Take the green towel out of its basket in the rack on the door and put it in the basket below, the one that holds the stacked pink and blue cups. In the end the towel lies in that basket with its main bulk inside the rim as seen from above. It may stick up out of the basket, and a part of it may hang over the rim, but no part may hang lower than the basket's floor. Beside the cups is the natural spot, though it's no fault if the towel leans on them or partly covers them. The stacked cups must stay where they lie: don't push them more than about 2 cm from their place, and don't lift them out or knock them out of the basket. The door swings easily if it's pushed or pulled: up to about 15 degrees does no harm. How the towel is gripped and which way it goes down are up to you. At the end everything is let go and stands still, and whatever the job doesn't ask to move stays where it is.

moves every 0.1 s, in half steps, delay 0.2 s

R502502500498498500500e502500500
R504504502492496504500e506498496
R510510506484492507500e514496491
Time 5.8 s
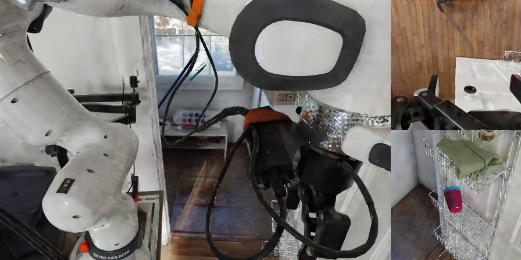C532 R538584308494600494511506599088e426504342

R518514511472486511500e524494487
R531518519462480511500e533490485
R543518526452474512500e543488484
R557514536444468510500e551488484
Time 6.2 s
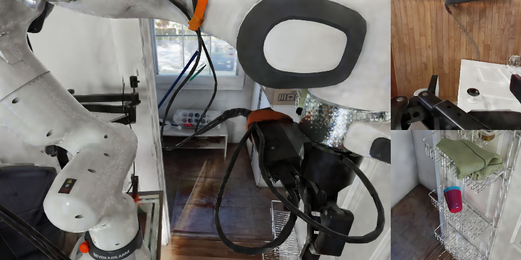C532 R539586308491598484504517599088e429504341

R574508547436462504500e560488488
R590500563432456497500e566488492
R607492584430450489500e568488499
R616484610429442481500e570490505
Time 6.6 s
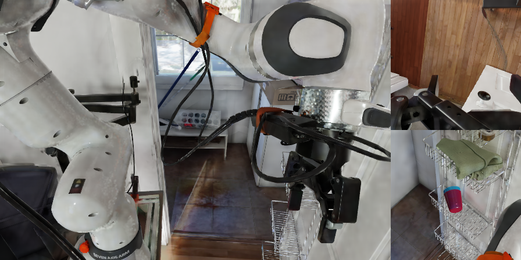C532 R546587313491590457487542590088e435502340

R623478640433436474500e571492515
R623472674437430466500e569494521
R614470706444424460500e563496530
R599470736452420458500e559498536
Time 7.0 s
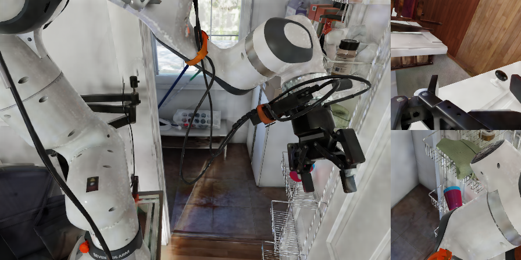C532 R563584330517567428469573561088e444501340

R576472759460418455500e552500542
R550476774468418455500e546502546
R522482779476418457500e538504549
R496488772483422463500e532506549
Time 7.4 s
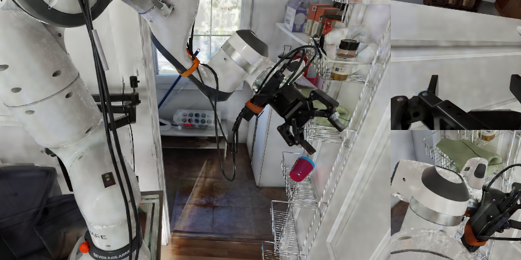C532 R578579371565536433470593521088e453500346

R475494755489426466500e524506545
R460498728493434472500e518506541
R455500692497444478500e513506534
R459502648499456484500e509504526
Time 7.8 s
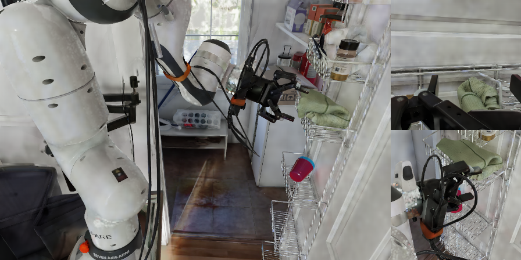C532 R576577407589518459482598504088e457501352

R472500599502470490500e507504518
R486500555502484494500e504502510
R497498526502492498500
R503498514
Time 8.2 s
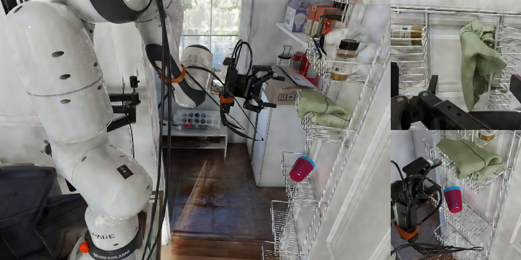C532 R570577428597509479490600499088e458502356

R502498512
R502498512
R502498510
R502498510
R502500506
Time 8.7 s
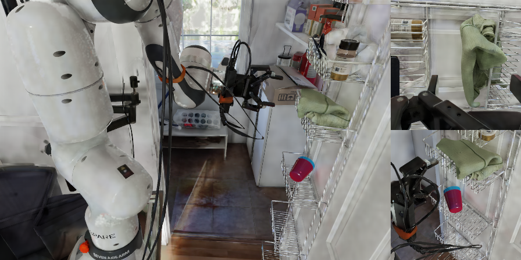C532 R569577430598508481491600499088e458502357

R502500504
hold
hold
hold
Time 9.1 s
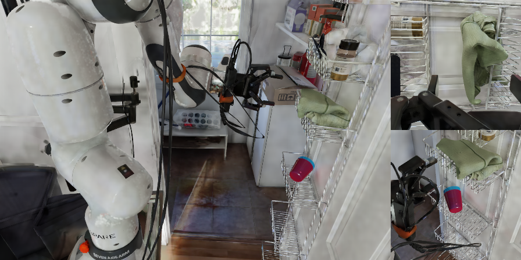C532 R569577431598509482491600499088e458502357

hold
hold
R512504500502500498460
R522506499502498496460
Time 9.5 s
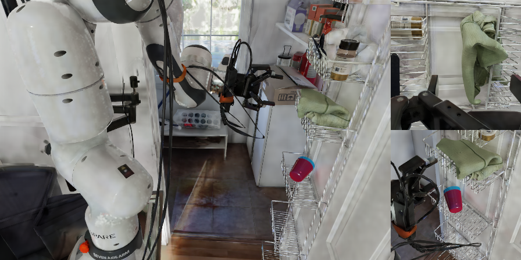C532 R570577431598509482491600500088e458502357

R536512499502498496460
R544514498502498494460
R550516498504500494468
R554516498504500496479
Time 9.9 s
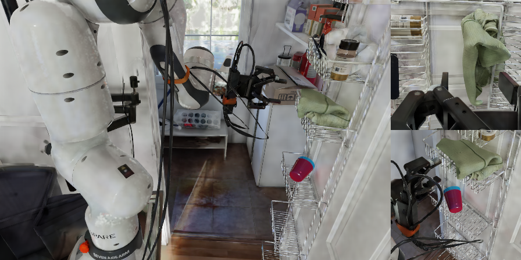C532 R572578431598507483493600500060e460502358

R558514496504500496489
R556510496
R544506494
R538504495
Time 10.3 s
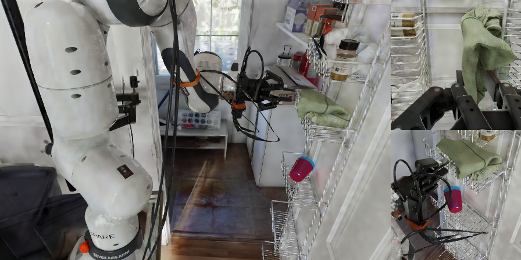C532 R580580431599504484496600502034e464503361

R532502495
R530500493
R526500493
R524502493
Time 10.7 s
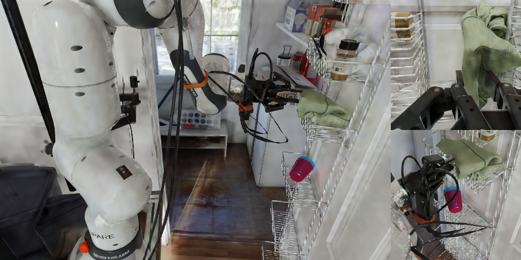C532 R585580430599503484497600502034e466504363

R524502493
R524502493
R524502493
R518502493
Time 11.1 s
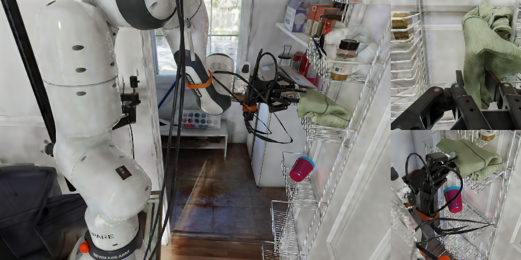C532 R588580430599503484497600502034e468504363

R512502496
R508502496
R506500496
R506500496
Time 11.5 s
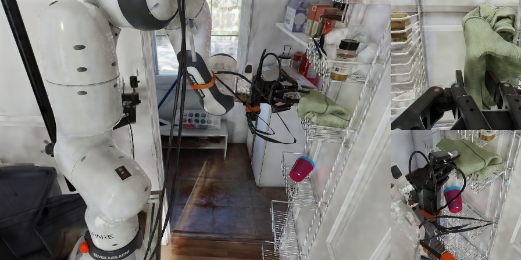C532 R590580429599503484497600502034e468505363

R504500496
hold
hold
hold
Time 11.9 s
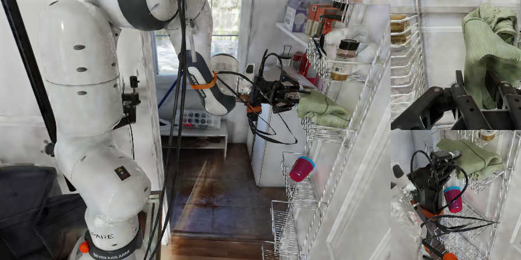C532 R591580429599504484496600502034e469505363

hold
hold
hold
hold
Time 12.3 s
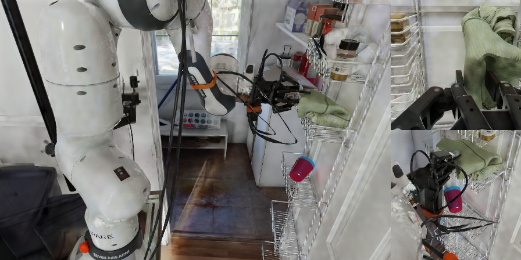C532 R590581429599504484496600502034e469505363

R500498498500500500466
R500498500500500500466
R500498500500500500468
R500500500500500500478
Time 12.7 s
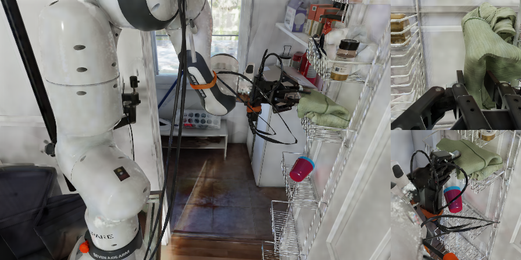C532 R590580429599504484496600502027e469505363

R500500498500500500479
R500500498500500500479
hold
hold
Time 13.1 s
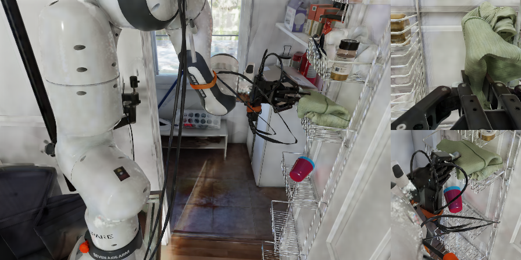C532 R590580429599504484496600502021e469505363

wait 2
R498484500
R498470500
R496452500
R496436500500502498490
R492434496498508496490
R490438494498514494490
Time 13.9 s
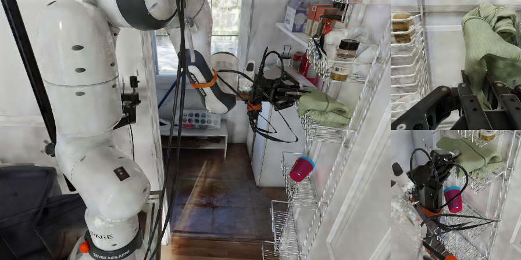C532 R591578429599503484497600504021e468504362

R486452489500524488490
R479462487501534482490
R475476485501536482490
R474488489501536482490
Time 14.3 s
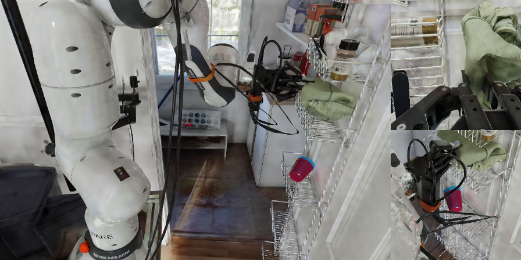C532 R590569428598499479502600506021e466504362

R473496483501528486490
R469494475500522488490
R465492465500516492490
R464494459500510496490
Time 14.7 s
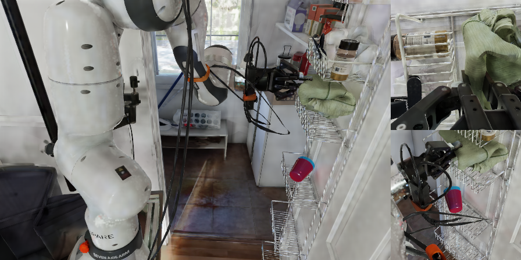C532 R587567426593491465512599506021e468505366

R467496465500508498490
R467494463498506498490
R466490459498506498490
R466490455498506498490
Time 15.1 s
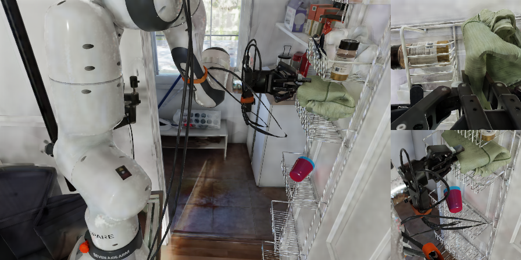C532 R586567423592490463513599506021e468505366

R466490453496506500490
R468488451496508500490
R470486449496508500490
R472484447496508500490
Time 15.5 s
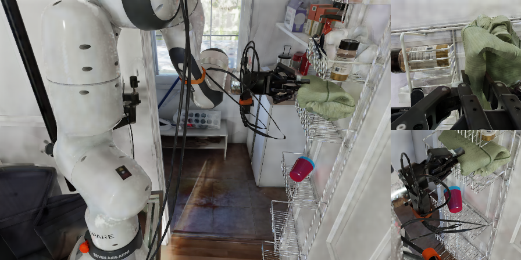C532 R585568422593490464513599507021e467505365

R472484447496508500490
R474482451496508500490
R476482453496508500490
R478480457494508500490
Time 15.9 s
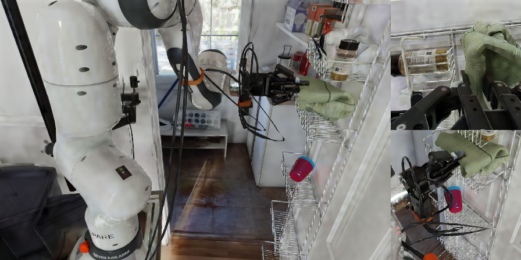C532 R583569420593491464513599508021e466504364

R478480459494508498490
R478480459494508498490
R479480461494508498490
R479478461494508498490
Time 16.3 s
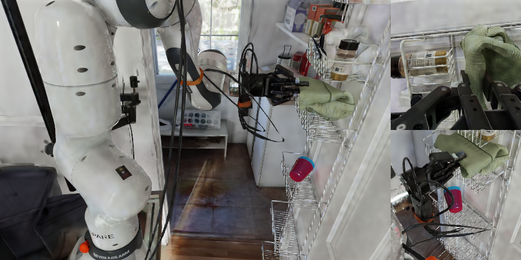C532 R583569420593491464513599508021e466504363

R479478461494508498490
R479478461494508498490
R487482468496510494490
R495484476498512490490
R501486484499512486490
R508488492501514484490
R512494502501512484490
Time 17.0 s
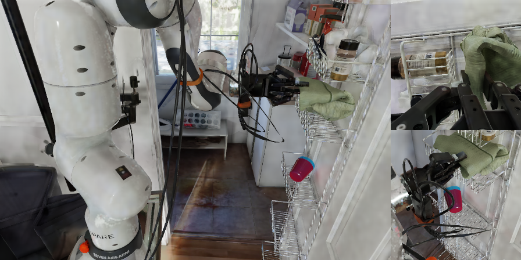C532 R583568418592489463515599508021e466504364

R514492503499512486490
R514488505502512488490
R514484505506512490490
R514484505508512490490
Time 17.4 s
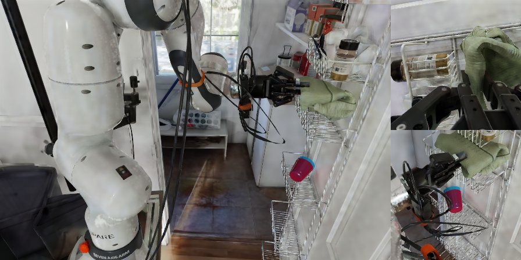C532 R584569419591487461518598509021e468506366

R512480504512514494490
R508480502516516495490
R504484500514514497490
R502488500510512498490
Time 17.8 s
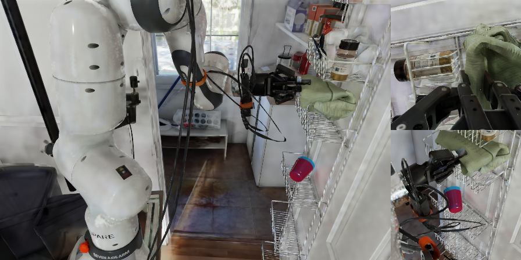C532 R585567420590486458521597512021e470506368

R500494500504508496490
R500494500502508496490
R500494500502506496490
R500494500502506496490
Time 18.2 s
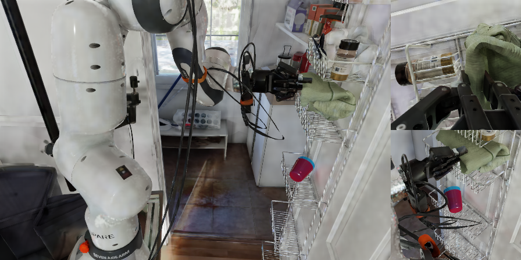C532 R585566420589488455521597516021e470507369

R500494500502506496490
R500494498
R500494498
R500496496
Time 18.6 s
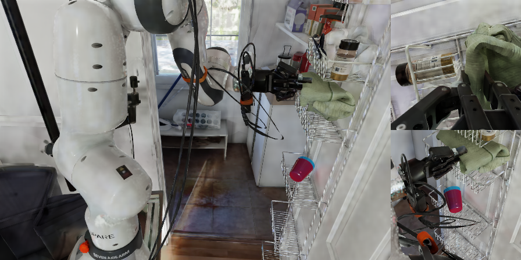C532 R585566421588488454522596516021e471507369

R500496494
R500496494
R498496496
R498496496
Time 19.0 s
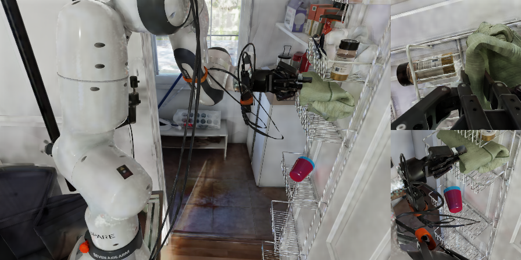C532 R586566421587487452523596516021e471508370

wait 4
R488500498
R478500499
R466502495498500504490
R458504494498500506490
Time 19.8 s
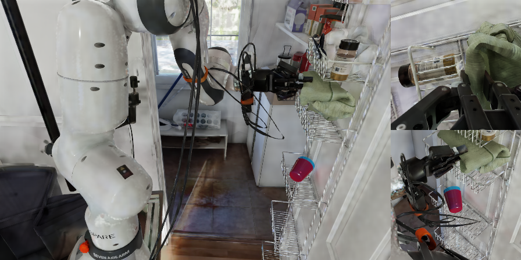C532 R586565420587486452524596516021e471508370

R462508493498500506490
R462510489498502508490
R464510489496502510490
R466510489496502512490
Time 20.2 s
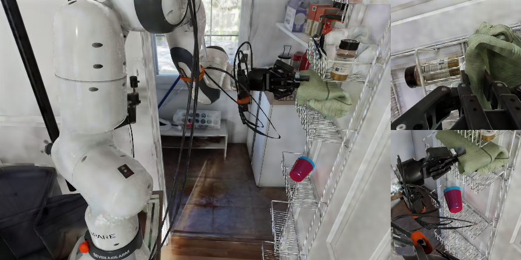C532 R582565420586486451524596516021e470507370

R468508491496502510490
R468508493494500512490
R466508493494500512490
R464508495494500512490
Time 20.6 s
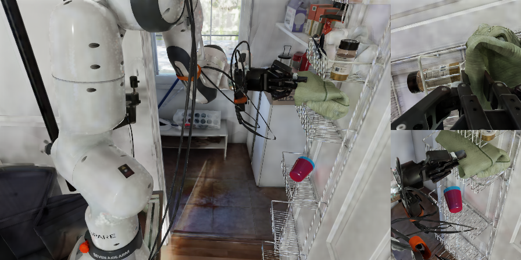C532 R580565418585488449523596516021e468506369

R466508497494500512490
R474508499496500510490
R480508501496498508490
R486508501496498506490
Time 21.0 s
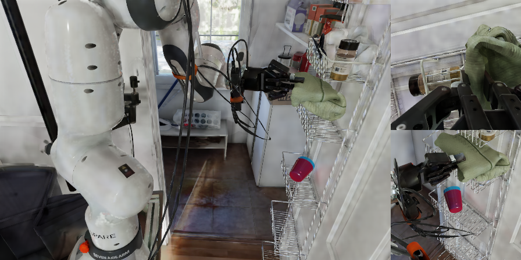C532 R577565416584490447521597515021e467506367

R486508503496498506490
R486508503496498506490
R488508502496498506490
R492506502
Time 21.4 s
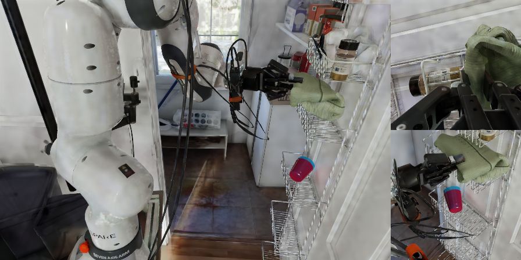C532 R577565416584491447520597515021e466505367

R498506500
R502504500
R504504500
R506502500
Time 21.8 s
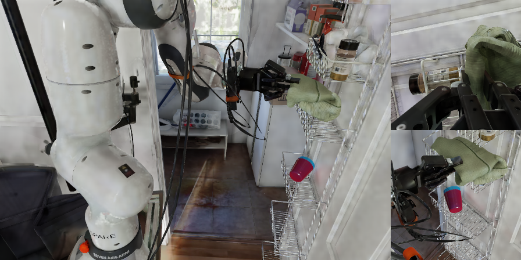C532 R575565417585491448518598513021e466505366

R506502500
R506502500
R506502500
R506502500
R504502500
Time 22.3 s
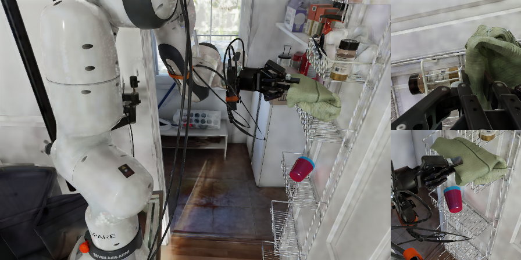C532 R575566416585492448518598513021e466505366

hold
hold
hold
hold
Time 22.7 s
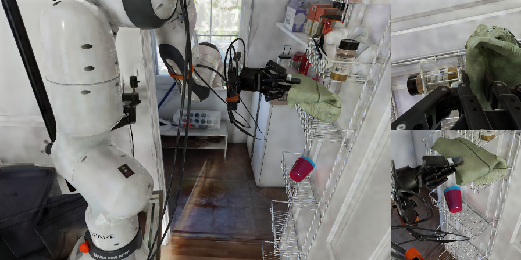C532 R575566416585492448517598513021e466505366

R504506490496502504490
R507512478494506508490
R507516462490508512490
R506518450491508514490
R494516440492508512490
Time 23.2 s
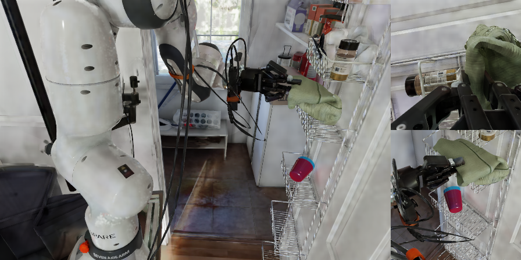C532 R576566415585493447515598511021e466505366

R485518432494506510490
R464514439496502508490
R442510450
R417506471
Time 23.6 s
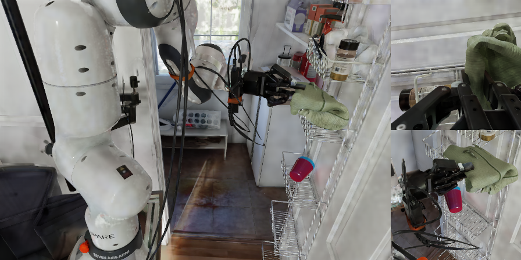C532 R575568407583495444511599507021e464504363

R400502490
R414498499
R416508513
R419518521
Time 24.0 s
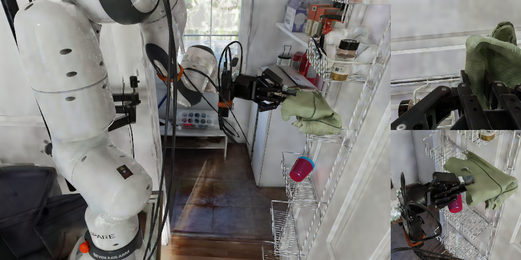C532 R567570404583498444507599507021e459502359

R435516518498504494490
R445532526500502492490
R459550534500502492490
R465560535500502492490
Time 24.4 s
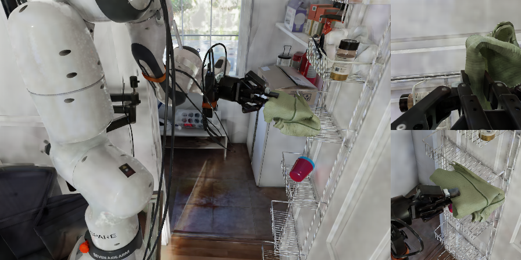C532 R556574407584500446505600507021e457502359

R476572541498502494490
R484578547498500494490
R490580550498500496490
R493556538498502494490
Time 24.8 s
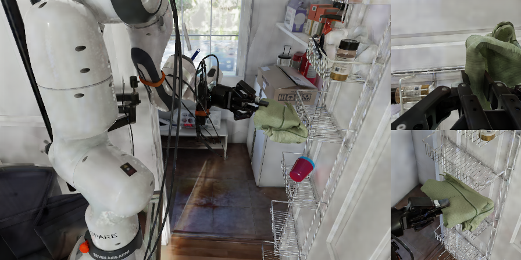C532 R552583411585501447503600507021e460504364

R497556540498500494490
R502560542498498496490
R504570548498494496490
R504554542498494494490
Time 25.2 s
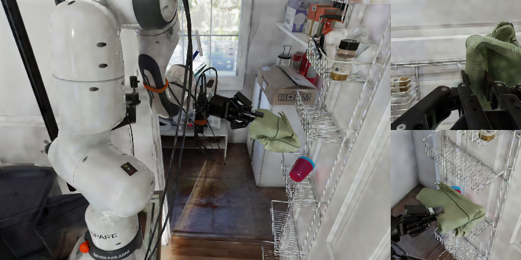C532 R552594415586502449500600505021e465507372

R510562546500492496490
R516568547500492496490
R520576551500490498490
R534582547500492496490
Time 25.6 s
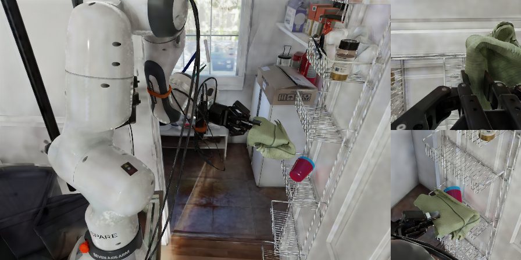C532 R553605420587504451497600504021e470511380

R548584540500494496490
R555580534500496496490
R569572525500496494490
R581566519500498494490
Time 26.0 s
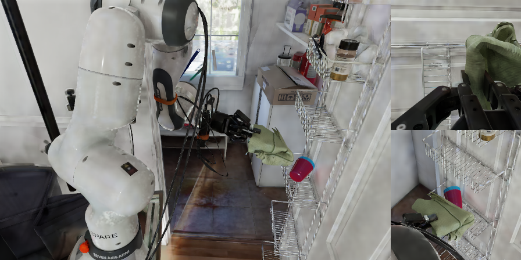C532 R556615424589506454495600503021e475516385

R583556515502498492490
R588548509502500492490
R592542505502500492490
R588536503502498492490
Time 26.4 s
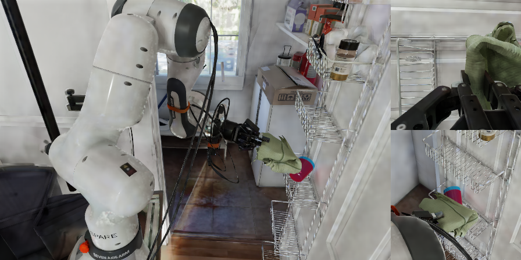C532 R566624425589506455494600502021e481522390

R588538501502498492490
R588542501502498492490
R566534504502498492490
R550546506502498492490
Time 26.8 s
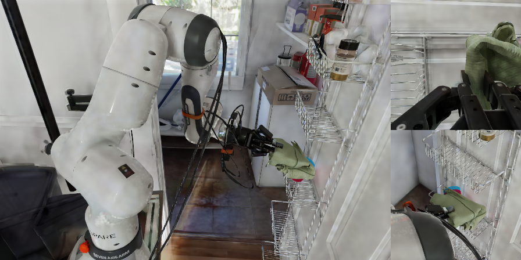C532 R580630423589506454494600503021e488528392

R538558507502498492490
R526572509502496492490
R522580509500496492490
R516564509500496492490
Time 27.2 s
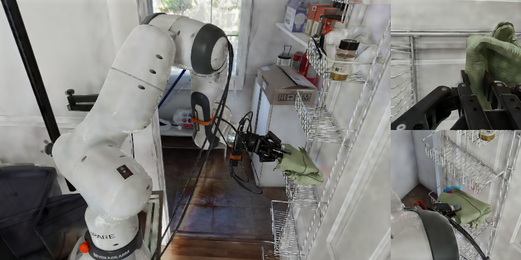C532 R586637422588507454494600503021e492533394

R514560509502498492490
R510554510502498492490
R510548510502496492490
R510540510502496490490
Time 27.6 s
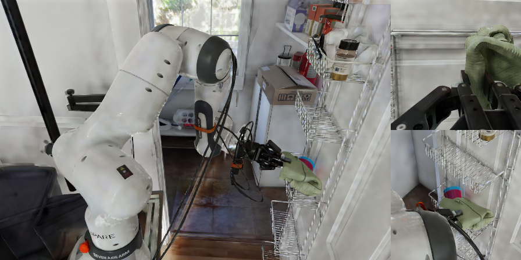C532 R587646421588507454493600503021e495539397

R510534510502496490490
R508530506502498492490
R506532504500498492490
R506536502500498492490
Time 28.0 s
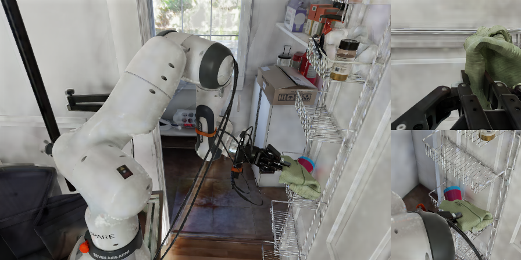C532 R587649422589507454494600503021e496542398

R504540502500498492490
R504536502500498492490
R504532502500498492490
R504530502502498494490
